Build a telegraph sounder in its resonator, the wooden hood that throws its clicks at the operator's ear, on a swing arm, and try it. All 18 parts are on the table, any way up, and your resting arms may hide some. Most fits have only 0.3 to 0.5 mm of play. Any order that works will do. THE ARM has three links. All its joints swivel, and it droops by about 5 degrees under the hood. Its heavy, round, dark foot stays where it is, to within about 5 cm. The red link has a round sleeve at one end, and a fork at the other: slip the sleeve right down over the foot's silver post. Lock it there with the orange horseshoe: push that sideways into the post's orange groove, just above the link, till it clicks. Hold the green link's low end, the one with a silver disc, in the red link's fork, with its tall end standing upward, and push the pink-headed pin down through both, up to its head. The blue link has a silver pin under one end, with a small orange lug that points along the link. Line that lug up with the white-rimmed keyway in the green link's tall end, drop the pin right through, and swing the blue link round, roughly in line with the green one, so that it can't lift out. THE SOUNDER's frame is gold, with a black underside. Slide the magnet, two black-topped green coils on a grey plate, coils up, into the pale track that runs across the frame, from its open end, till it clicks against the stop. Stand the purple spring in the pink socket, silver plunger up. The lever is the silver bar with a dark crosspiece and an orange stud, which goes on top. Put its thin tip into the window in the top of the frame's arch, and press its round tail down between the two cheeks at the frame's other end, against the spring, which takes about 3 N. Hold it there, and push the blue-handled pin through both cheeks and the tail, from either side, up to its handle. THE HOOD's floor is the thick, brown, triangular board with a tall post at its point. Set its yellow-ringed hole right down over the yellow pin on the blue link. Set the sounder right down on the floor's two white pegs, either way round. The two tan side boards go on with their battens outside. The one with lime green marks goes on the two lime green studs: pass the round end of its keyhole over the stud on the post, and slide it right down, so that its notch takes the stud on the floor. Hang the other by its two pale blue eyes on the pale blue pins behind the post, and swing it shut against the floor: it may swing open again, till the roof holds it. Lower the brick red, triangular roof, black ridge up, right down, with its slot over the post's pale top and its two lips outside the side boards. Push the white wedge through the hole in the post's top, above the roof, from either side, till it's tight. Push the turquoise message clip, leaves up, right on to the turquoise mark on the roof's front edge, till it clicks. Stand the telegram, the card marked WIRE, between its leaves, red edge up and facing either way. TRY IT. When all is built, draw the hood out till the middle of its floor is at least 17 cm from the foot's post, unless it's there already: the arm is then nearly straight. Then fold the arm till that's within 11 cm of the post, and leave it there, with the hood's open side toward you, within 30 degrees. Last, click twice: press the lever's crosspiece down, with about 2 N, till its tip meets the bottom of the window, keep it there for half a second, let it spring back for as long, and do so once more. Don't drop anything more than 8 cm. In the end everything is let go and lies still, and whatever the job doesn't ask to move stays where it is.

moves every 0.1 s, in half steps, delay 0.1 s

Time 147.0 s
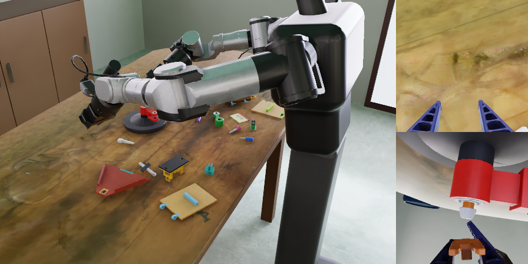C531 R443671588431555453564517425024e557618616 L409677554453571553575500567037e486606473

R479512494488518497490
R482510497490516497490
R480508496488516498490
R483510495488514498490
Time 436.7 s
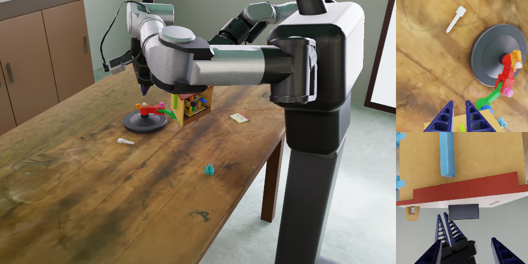C531 R500637577440550438575509435047e607601644 L454645548478593529475465590014e485583465

L491544508493516510500
L489542507493514510505e496528513
Re504526495 L480554513490522518505e496536522
Re504528495 L493542508493514510500
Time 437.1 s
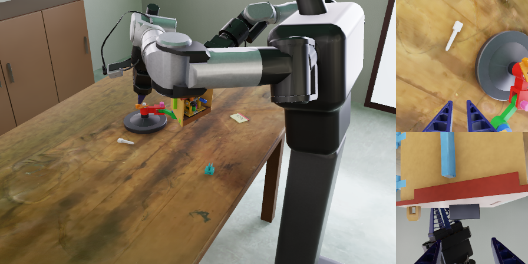C531 R500637578440550438575509435047e607602644 L450656550472592526492470595018e484588469

L488540507492514512500
L480554513489522517500
L491544508491514510500
L488542507491512510500
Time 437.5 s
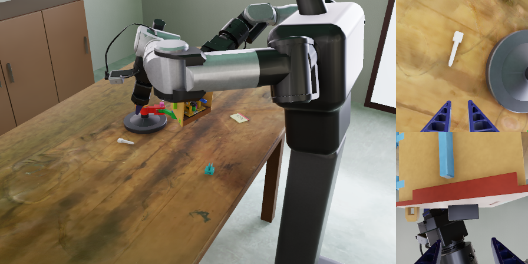C531 R500637578439550438575509434047e607604643 L448665552467591524506477597018e484593473

Re502524494 L480554513487520517500
Re502524494 L491544508489514509500
L490536505491512508500
L483540508490514512500
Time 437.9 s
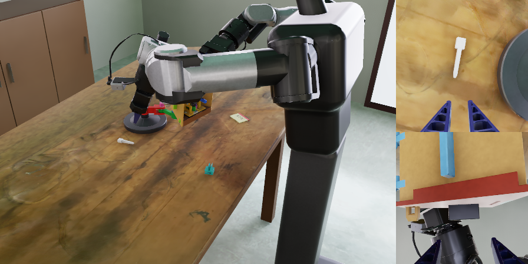C531 R500637578440550438575509434047e607606643 L444673554460589521519486597018e484597478

L489544507489514509500
L493524504494508507500
L493518504496506505505e503518509
Re502518494 L493522504494508505505
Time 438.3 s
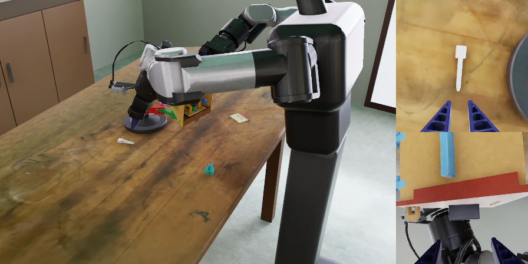C531 R500637578440550438575509434047e607607642 L442680555457588519527493596020e484600481

Re502520494 L494522505494506505500
L493516504496504505500
L495514503497504503500
L496514501497504503500
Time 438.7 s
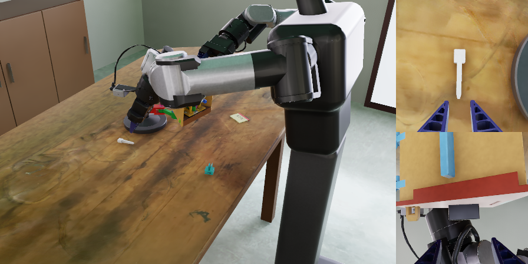C531 R500637578440550438575509434047e607609642 L441684556455587518531497595022e485603483

L495514503497506503500
L495514503495506503500
L495508503
Re501514496 L498504501
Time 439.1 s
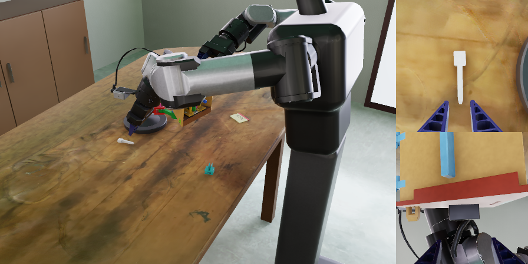C531 R500637578440550438575509434047e607609642 L441687556454587517535500594022e485604485

Re501512496
hold
hold
hold
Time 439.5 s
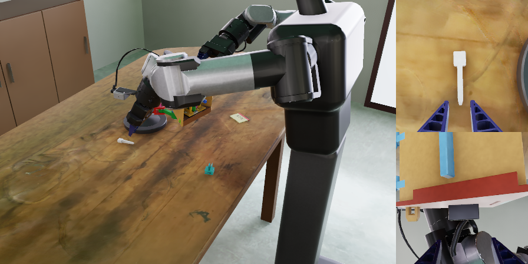C531 R500637578440550438575509434047e607610641 L441687556454587517535500594022e485604485

hold
L491514503
L484526506
L489526503
L489520501
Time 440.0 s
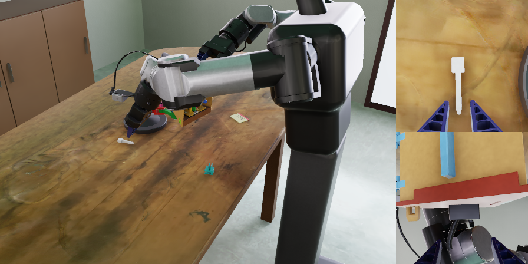C531 R500637578440550438575509434047e607611641 L438690558454587517535500594022e486606487

L491518503
L491518502
L494514500
L494514500
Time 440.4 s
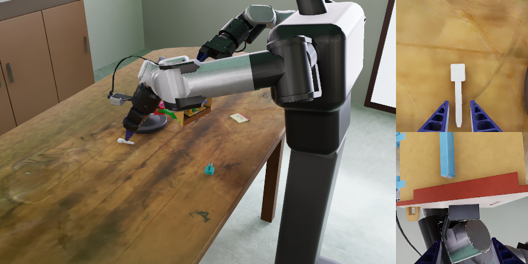C531 R500637578440550438575509434047e607611641 L437693558453587517535500594022e487608489

L495514503
L495514503
L496510501
L498506499
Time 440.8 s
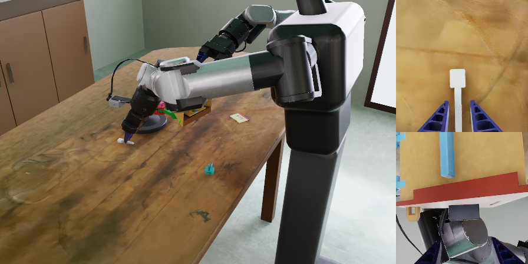C531 R500637578440550438575509434047e607611641 L435696559453587517535500594022e487609490

hold
L500502500500500500478
L501502498500500500478
L502502499500500500491
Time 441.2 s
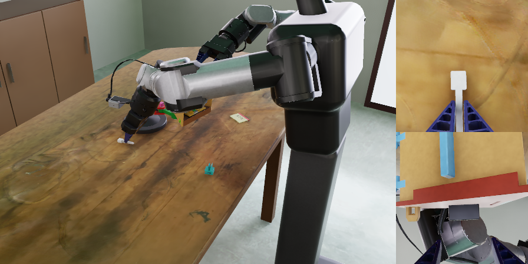C531 R500637578440550438575509434047e607611641 L435696559453587517535500594005e487610491

hold
hold
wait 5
R501498498488506492500 L501476498
R501496496476514482500 L501452498
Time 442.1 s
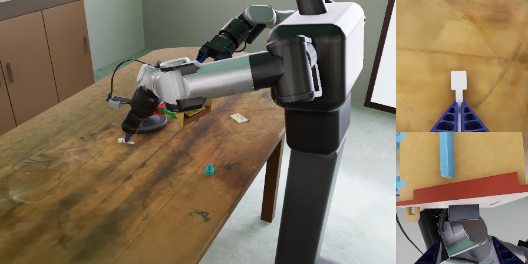C531 R500637577440549437574505433047e607611641 L436695558454587516534501594005e487608490

R499496498475518480500 L503442505503492497496
R499498496475516480500 L513448506507484490496
R500498494475516480500 L515458505510478482496
R499498496475516478500 L514464502508474479496
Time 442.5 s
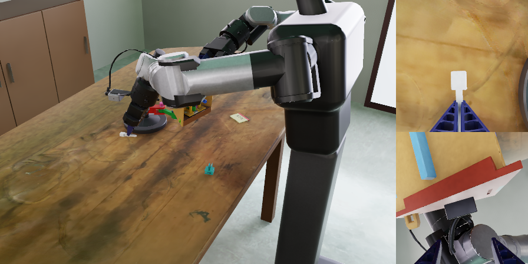C531 R500636577439546436563480425047e608610641 L439687557460591515524495597005e486604489

R502498494475514478500 L512466502508470479496
R500496494475516480500 L513468504509470478496
R500496494475516480500 L513468504507472477496
R500498494475514478500 L513468504506470479496
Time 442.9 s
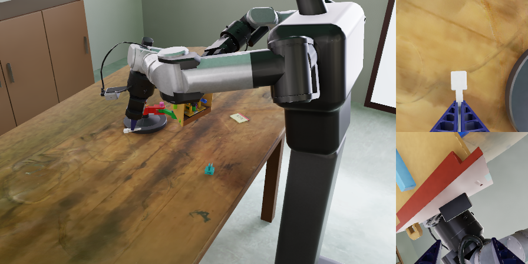C531 R499635576438543434549456425047e609609642 L443681556474596511501488599005e486602490

R499498496473514477500 L513468504506470479496
R499494496475514480500 L514470502507472477496
R499496496475514478500 L514470502507472477496
R500496494473514477500 L514470502507470477496
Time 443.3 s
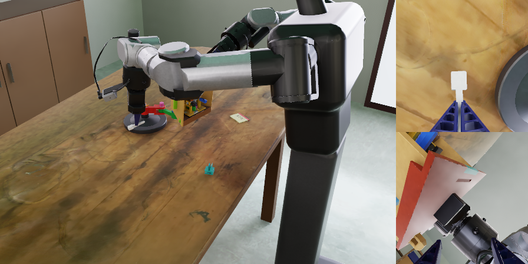C531 R499635575438541433532435431047e609607642 L447676556488599511477487596005e486600493

R500496494475514478495 L515470505507470477496
R500498494475514478495 L514470502505472476496
R499496496475512478500 L516470503505472476496
R499496496475512478500 L514470502505470476496
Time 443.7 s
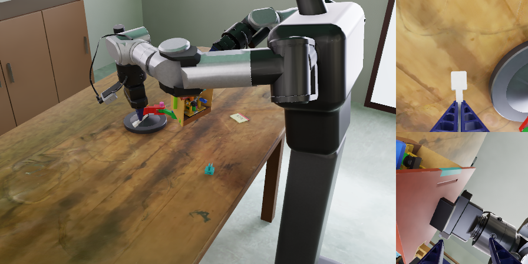C531 R499634573438538431512418444042e609605643 L451671555504599513454490588005e486599495

R499496498475514478500 L516470503503472476496
R500496494473512477500 L516470503503472476496
R500496494473512477500 L516470503505472475496
R499496498475512478500 L515470500505472475496
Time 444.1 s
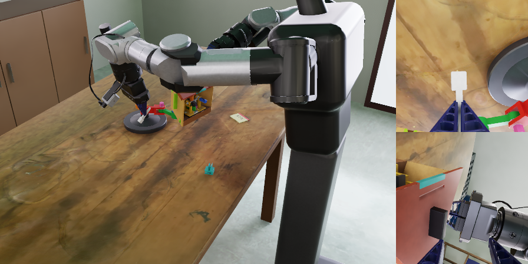C531 R499633573437535430492408461042e609603643 L455666555520596518436499577005e487597498

R499496496476512476500 L516470503504470474496
R497496495474512476500 L518470503504472474496
R500496494473510477500 L516470501504472474496
R499496496475510478500 L516472501501472475496
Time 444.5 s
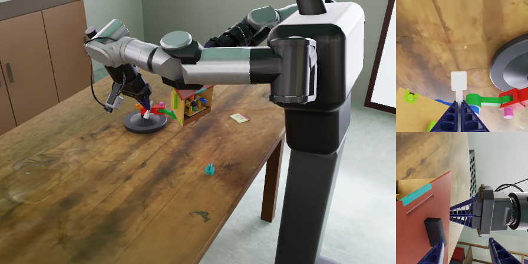C531 R499632571438532429473406481042e608601644 L459661554534591525422512561005e487596500

R496496499476512476500 L518472503502474473496
R498496499474512476500 L518470503504474474496
R499496496474510476500 L516470503504472474496e492504477
R499496496474510476500 L517472499504474474496
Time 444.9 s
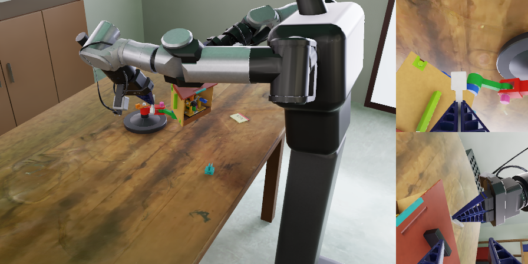C531 R499632570438529428455411503042e607599644 L463656554545582534415528545005e487596499

R496496499476510476495 L518474497502476473496
R496498499476510476495 L518472497504476474496
R498496499476510476500 L516472501504474472496e490518443
R498496499474510476500 L518474497504476474496
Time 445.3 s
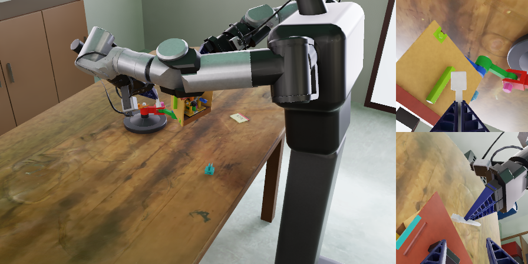C531 R498631569438527427440423523038e606598644 L467650554554571546416546528005e485599489

R496496499474510476500 L518476497502476473496
R497498497474508476500 L517474499504476472496
R497498497476508476500 L516474501504478472496
R499498498476508476500 L517474499504478474496
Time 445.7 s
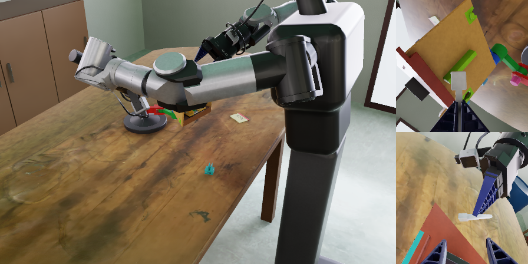C531 R498630569438524426430442540038e605598644 L471645553559558556424563514005e485604478

R499496498474508476500 L517472499504476472496
R499498498474508474500 L518472497504478472496
R499498496474506474500 L518474497504478472496
R499496496474506476500 L517472499504478472496
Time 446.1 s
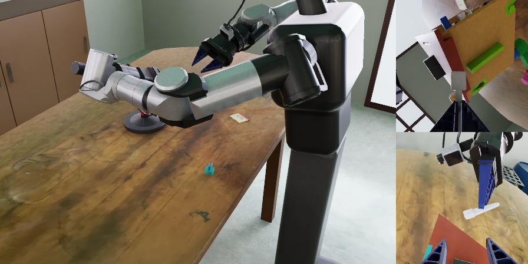C531 R498629568438521425423466554038e604597644 L474640553559544568438579503005e487608466

R497496497474508476500 L518474497504478472496e518508441
R497498495474506474500 L517474499504478472496e520506441
R497498495474506474495 L518478497505480470496
R499498498476506474495 L520474497507480471496
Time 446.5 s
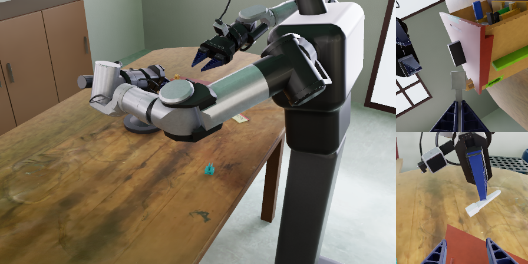C531 R497628567438518424422493562036e602597644 L478634553555528579458591497005e491611454

R499498498476504474500 L518472497507478471496
R497496497474504474500 L518472497507480471496
R497496497474506474500 L518474497507480471496
R499498496474506476500 L518474497507480471496
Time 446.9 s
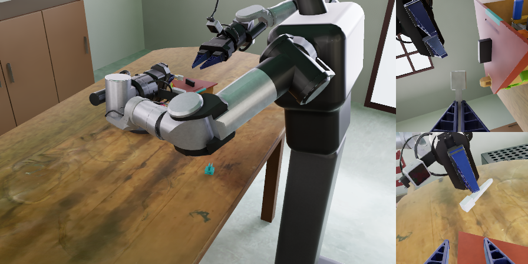C531 R497628566438516423426520564033e601597644 L481629552546513588481598496006e497613443

R499498496474504476500 L520474496507482469496
R499500498476502474500 L518474497509484471496
R498500499486502485500 L511484499505490483496e527524481
R499498498484502485500 L504492499e516524496
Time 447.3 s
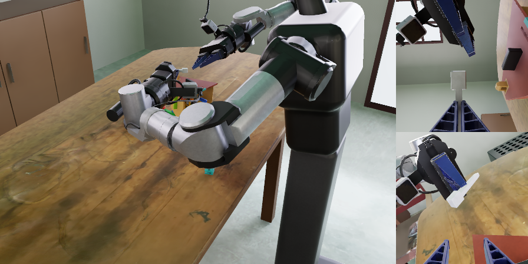C531 R497627565439513422432541560033e599598644 L485625551537501593501600499006e503615436

R499498496478504477500 L498492501
R497498497475504472500 L498494501
R497496497474502474500 L498496501
R499498498474502474500 L498496501
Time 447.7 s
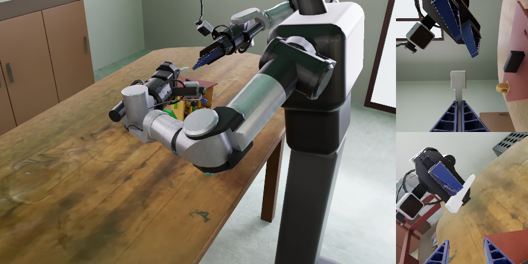C531 R497626564439510421443564552033e598598644 L485625551537500593501600499006e505618436

R499498496474502474500
R497498495476502474500 Le505514504
R497498497475502472500 Le505514504
R499498498475502472495
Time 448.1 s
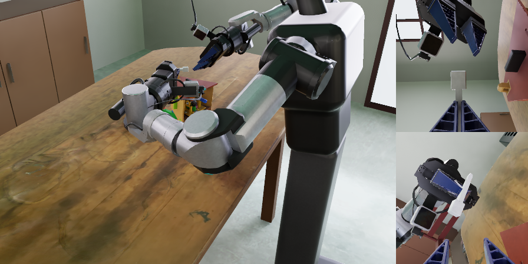C531 R497626563440507420459583538033e596599643 L485624552537500593501600500006e505618436

R499498496476502474495
R499496496474500474500
R497498495474500474500
R497498497476500474500
